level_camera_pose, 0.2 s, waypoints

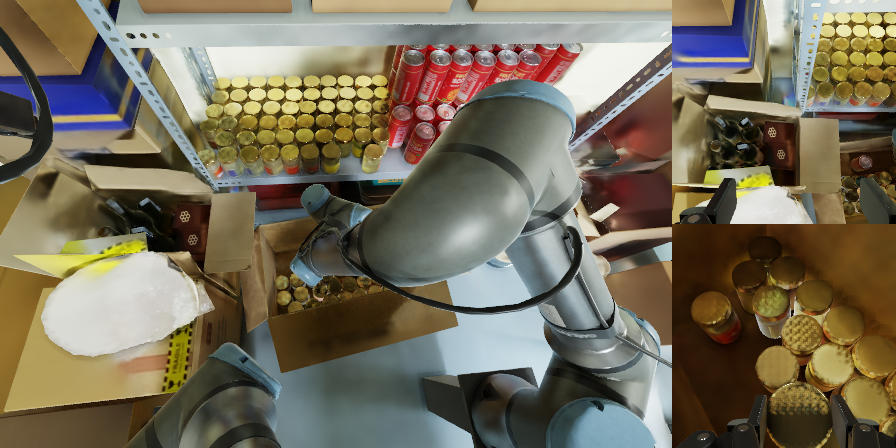R 110 882 287, 46 86 -23, -46 0 -89, 50. L -327 233 199, -6 87 49, 99 1 10, 87. Camera 1026, 4 91 42, 100 -4 0
R528720322546586477454500411050 L418558300494587549599501510087

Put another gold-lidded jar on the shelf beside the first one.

R527720322546586477454500411030
